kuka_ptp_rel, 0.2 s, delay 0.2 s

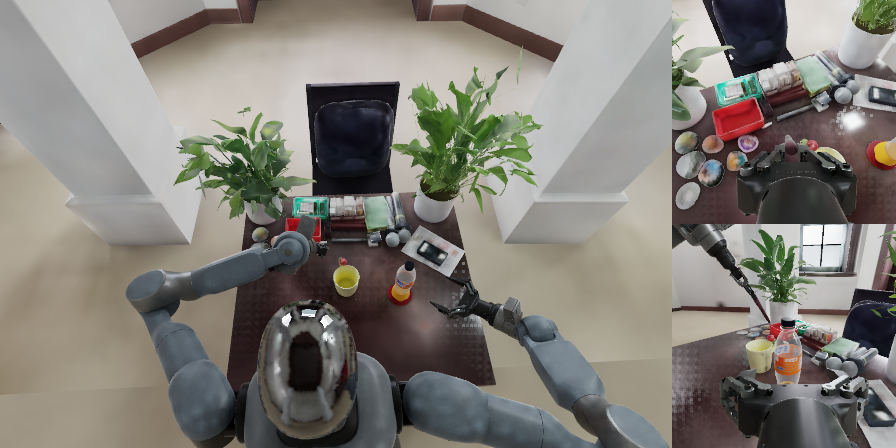R joints 35 -18 -101 98 65 25 -47, 357 -367 202, 61 72 -34, 76 -65 0, 102. L joints -15 -55 47 -113 -134 37 -75, 511 -3 247, 49 -23 -84, -43 -91 0, 18. Camera -92 -40 1299, 55 -1 -84, -5 -100 -2

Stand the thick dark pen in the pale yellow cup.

R: GRIP(103.2)
L: PTP_REL {A1 -5.20, A2 -1.93, A3 4.79, A4 0.44, A5 -4.03, A6 -2.96, A7 1.24}
L: GRIP(0.0)
